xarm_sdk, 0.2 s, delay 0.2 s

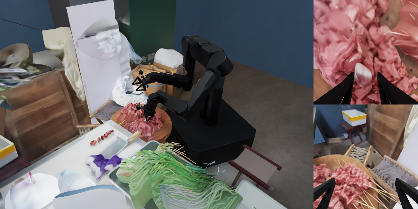R 445 -233 206, 94 1 -35, 1 -100 0, 99. L 435 8 63, 28 -3 -96, -10 -100 0, 39. Camera 843 1303 1116, -29 -77 -56, -94 35 0
right.set_servo_cartesian([445.2, -232.9, 205.7, -179.6, -69.3, -0.1])
right.set_gripper_position(843)
left.set_servo_cartesian([435.4, 7.9, 62.8, -179.9, -16.6, -5.6])
left.set_gripper_position(335)

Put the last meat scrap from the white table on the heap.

left.set_servo_cartesian([434.5, 15.7, 96.1, -179.4, -16.0, -5.7])
left.set_gripper_position(342)
